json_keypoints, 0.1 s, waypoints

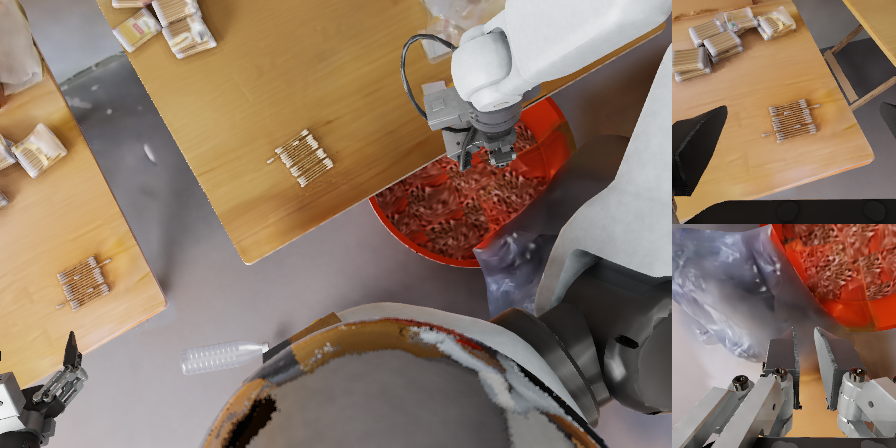R 224 -406 62, -23 -21 -95, 91 -39 -13, 14. L 302 329 202, 80 -22 -55, -27 -96 0, 98. Camera 93 -12 1006, 18 -10 -98, -50 -87 0
{"right": {"points": [251.2, -379.9, 176.1, 208.2, -399.0, 64.3, 239.6, -412.3, 59.8]}, "left": {"points": [206.0, 356.0, 267.7, 286.6, 272.1, 201.5, 318.4, 386.1, 201.5]}}

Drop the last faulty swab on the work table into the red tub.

{"right": {"points": [287.2, -352.0, 167.9, 249.6, -369.4, 54.0, 282.2, -380.0, 50.0]}}
